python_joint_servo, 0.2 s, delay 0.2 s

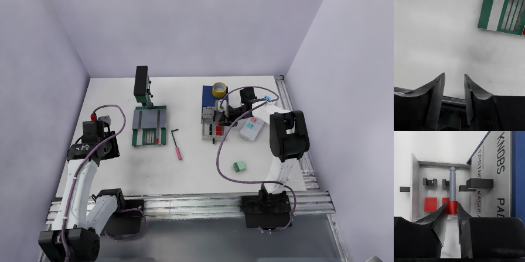R joints 8 107 67 -27 -49 -73, 379 -143 77, 15 78 -60, 98 -5 17, 16. L joints 3 48 45 -52 -4 -6, 198 325 152, 55 11 -83, 18 -98 0, 33. Camera -184 -2 954, 51 -2 -86, -3 -100 1
right.servo_j([0.145, 1.875, 1.173, -0.470, -0.863, -1.271])
right.gripper.move(0.016)
left.servo_j([0.055, 0.844, 0.779, -0.916, -0.078, -0.099])
left.gripper.move(0.033)

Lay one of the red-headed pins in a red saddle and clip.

right.servo_j([0.138, 1.921, 1.179, -0.475, -0.914, -1.282])
right.gripper.move(0.000)
left.gripper.move(0.034)
